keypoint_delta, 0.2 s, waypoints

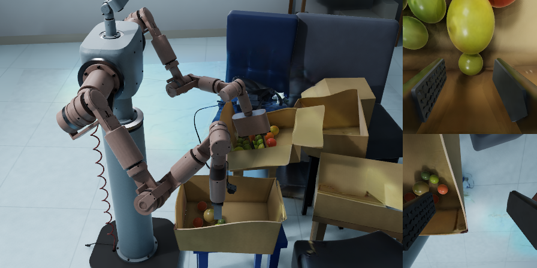R 59 1092 1150, 2 100 1, -8 1 -100, 82. L 265 1215 1661, 33 94 -10, 91 -34 -23, 50. Camera 1400, 0 56 83, 100 0 0

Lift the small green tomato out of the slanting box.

L504510493493504503500499501
